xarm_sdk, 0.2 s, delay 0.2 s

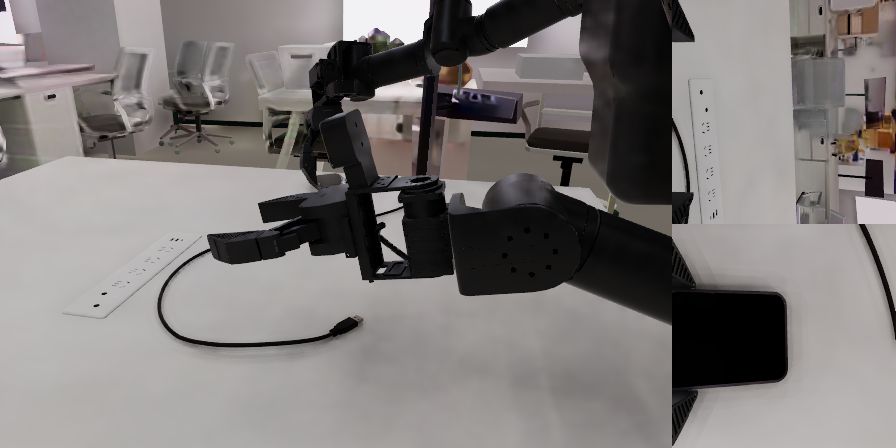R 488 -357 11, -18 29 -94, 84 54 1, 79. L 488 231 129, 96 -16 -24, -16 -99 0, 108. Camera 242 768 362, 19 -91 -37, -98 -21 0
right.set_servo_cartesian([488.1, -356.6, 10.7, 179.3, -20.1, 123.2])
right.set_gripper_position(624)
left.set_servo_cartesian([488.4, 230.7, 128.6, 180.0, -76.4, -9.3])
left.set_gripper_position(850)

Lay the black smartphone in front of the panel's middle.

right.set_servo_cartesian([487.1, -352.5, 17.0, 179.8, -20.3, 122.7])
right.set_gripper_position(519)
left.set_servo_cartesian([485.9, 231.4, 128.0, 178.2, -72.2, -7.0])
